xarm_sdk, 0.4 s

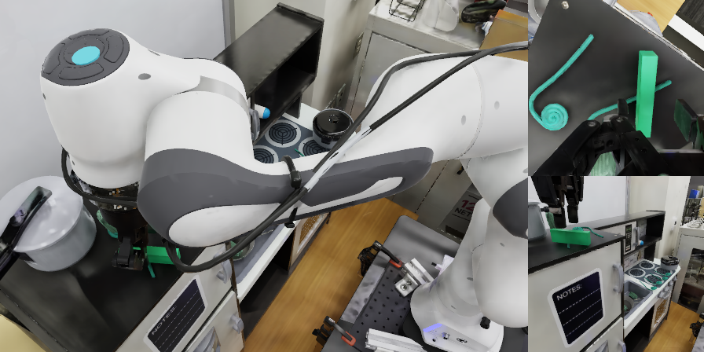R 506 372 423, 9 4 -99, -48 88 -1, 48. Camera 215 506 964, 31 -50 -81, -85 -53 0
arm.set_servo_cartesian([506.2, 372.0, 423.2, -179.5, 5.7, -151.4])
arm.set_gripper_position(465)

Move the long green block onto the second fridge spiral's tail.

arm.set_servo_cartesian([507.9, 373.2, 407.6, -179.8, 6.8, -150.6])
arm.set_gripper_position(463)
